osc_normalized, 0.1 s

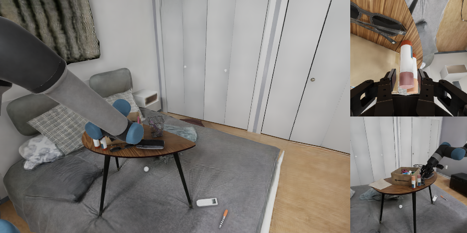R 616 99 95, 34 60 -72, -87 50 1, 37. Camera -145 -395 572, 90 14 -41, 14 -99 -2

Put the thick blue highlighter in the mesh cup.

[-0.006, -0.005, 0.037, -0.012, -0.002, 0.009, 0.13]
